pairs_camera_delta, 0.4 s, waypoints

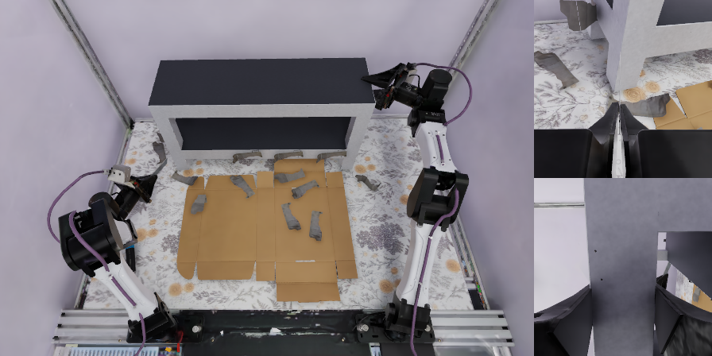R 285 -270 948, -81 -49 32, 2 52 85, 50. L -361 -4 1029, 37 -78 49, 92 23 -33, 2. Camera 977, -2 -52 -85

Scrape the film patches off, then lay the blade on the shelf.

R: position x=+0 y=+2 z=+3 rotation rx=-0.7 ry=+0.4 rz=-0.5 grip=-42 | L: position x=-1 y=-6 z=+6 rotation rx=-0.1 ry=+0.4 rz=-1.3 grip=-2
